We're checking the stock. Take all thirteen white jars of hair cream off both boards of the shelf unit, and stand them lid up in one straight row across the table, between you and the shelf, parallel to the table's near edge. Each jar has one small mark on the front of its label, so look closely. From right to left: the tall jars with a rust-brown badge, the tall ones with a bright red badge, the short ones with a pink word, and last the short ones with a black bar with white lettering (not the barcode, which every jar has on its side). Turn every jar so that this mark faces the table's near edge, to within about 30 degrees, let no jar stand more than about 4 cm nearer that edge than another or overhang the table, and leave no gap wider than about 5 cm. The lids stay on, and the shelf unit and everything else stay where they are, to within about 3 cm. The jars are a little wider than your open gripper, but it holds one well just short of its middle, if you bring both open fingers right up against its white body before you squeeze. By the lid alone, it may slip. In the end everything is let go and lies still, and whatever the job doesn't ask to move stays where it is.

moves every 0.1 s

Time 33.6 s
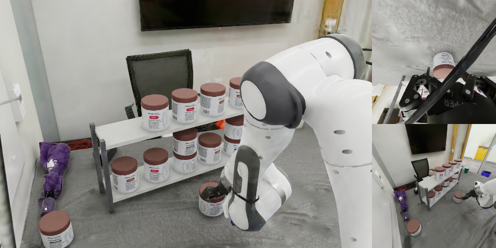C528 R531688469486585551404501471088e552548383

R503442466497501500500
R500458470496500501500
R497476473495500502500
R497490479495500502500
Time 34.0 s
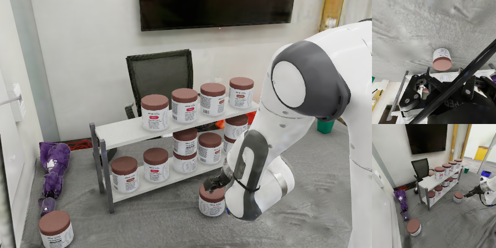C528 R532676464486585550404501471088e560539372

R500495486497500501500
R499497490
R497497491
R496496493
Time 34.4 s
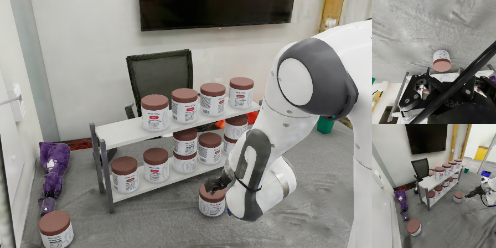C528 R532676462486586549404501471088e562538370

R497496496
R499497498
hold
hold
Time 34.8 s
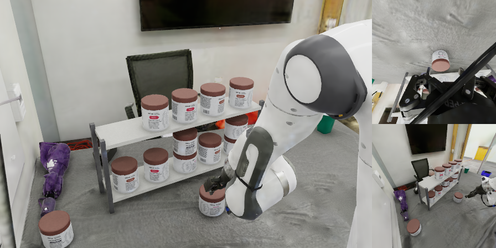C528 R531675461485586548404500471088e564537369

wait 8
R494495511502499500500e497501502
R481480535506498502500e495504506
R463458567512496504500e492507512
R448438594517495505500e490510519
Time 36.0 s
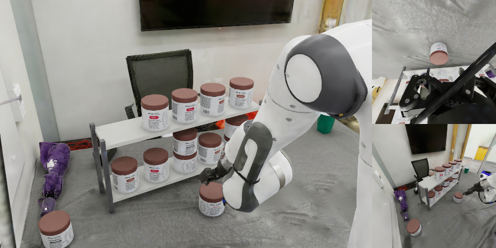C528 R526667470481582554405499468088e564537370

R444429605519495506500e488513525
R447434597517495505500e486515527
R460454573513496502500e486515525
R476480545507498501500e487512520
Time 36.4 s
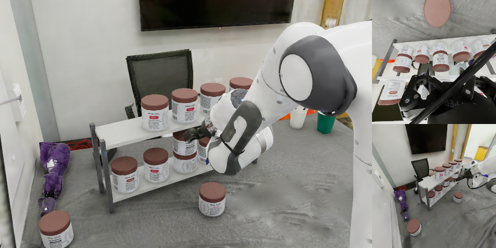C528 R512645495474570566407500463088e563539374

R485499522
R490509510
R493509506
R494507505
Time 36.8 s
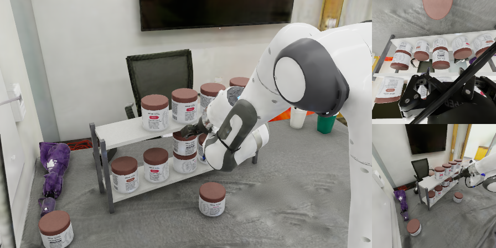C528 R511645498474569567407501463088e562540376

R494506505
R495505504
R496504503
R497502502
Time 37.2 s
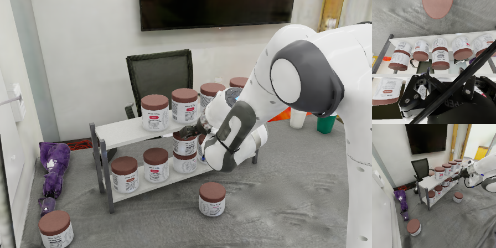C528 R510646499474570567407501462088e561541377

R498501501
hold
hold
hold
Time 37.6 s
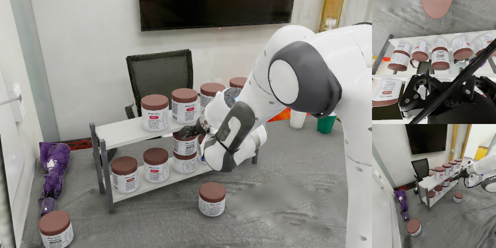C528 R509646500474570567407500463088e561542378

hold
hold
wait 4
R498513506500500500492
R495526513500500500492
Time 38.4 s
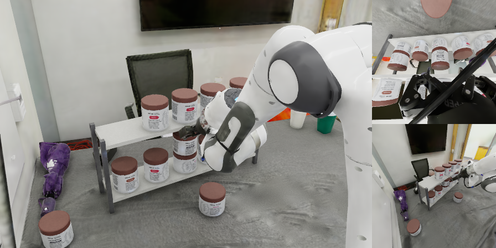C528 R509647500473569567407500463083e560542379

R494529516500500500494
R491536522500500500506
R489539526501500500506
R489534525501500500506
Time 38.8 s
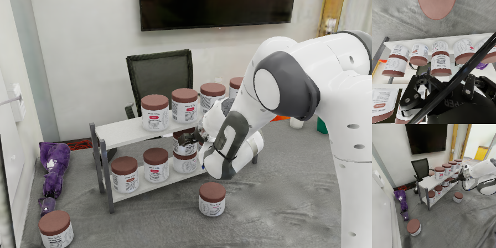C528 R508657504473570566407500463086e556548386

R487535528
R486536531
R487530528
R486524531
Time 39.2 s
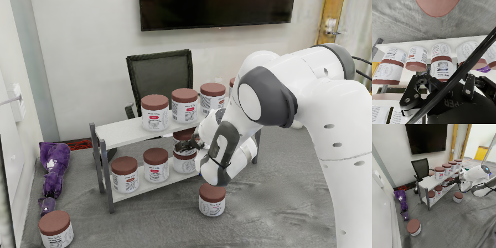C528 R505667510473570566407500463086e551556393

R485518532
R487510527
R489506525
R490504523
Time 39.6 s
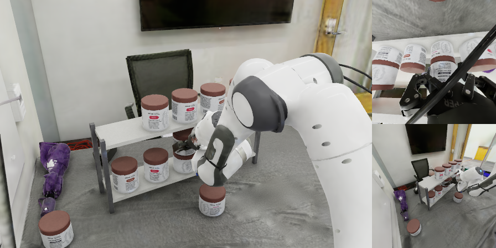C528 R503670516472569567407499463086e550562398

R492503518
R494503512
R496503508
R498503505
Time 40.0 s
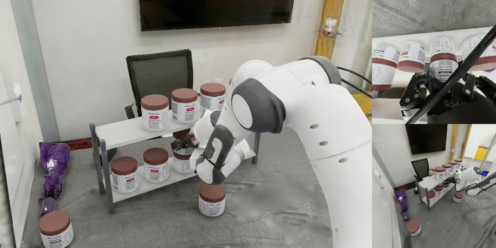C528 R501670519472568567407499462086e550564400

R498503504
R498503504
R498503504
R499502503499501499460
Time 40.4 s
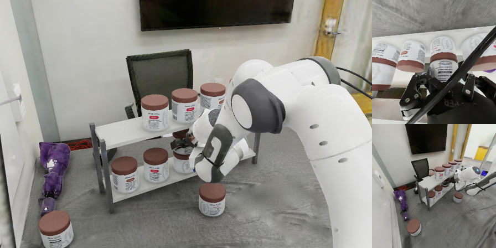C528 R501671520473569567407500463086e550564400

R499502501499500499460
R500502500500500499460
R500502499
R502497494
R503493490
R505489487
R506486483
R506486483
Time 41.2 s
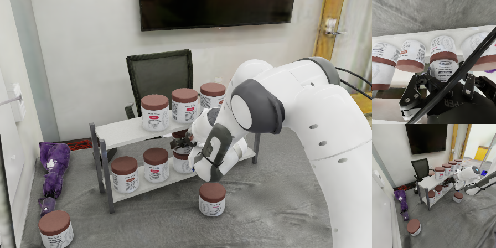C528 R500671520473569567407500463086e550564400

R506486483
R506486484
R506486486
R505486488
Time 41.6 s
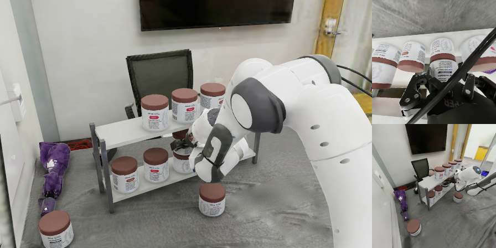C528 R501670518474570566407501463086e550562398

R504487492
R503490496
R502494500
R500498502
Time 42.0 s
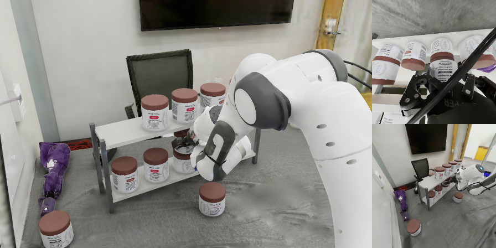C528 R502667515474570566407501463086e550559396

R499501503
R498502503
R498502503
R498502504
